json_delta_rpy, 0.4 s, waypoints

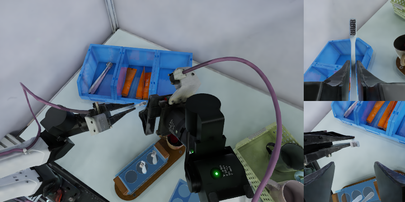R 325 81 301, 39 82 -42, 74 -55 -38, 62. L 328 165 227, 73 -68 10, -57 -68 -46, 9. Camera 149 -28 770, 38 24 -89, 52 -86 -2

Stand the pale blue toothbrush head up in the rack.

{"right": {"position": {"x": 21.4, "y": 40.9, "z": -10.0}, "rotation": {"roll": 3.4, "pitch": 0.6, "yaw": 0.0}}, "left": {"position": {"x": 1.2, "y": 0.3, "z": 25.8}, "rotation": {"roll": 0.1, "pitch": -6.2, "yaw": 0.1}, "grip": 0.00}}
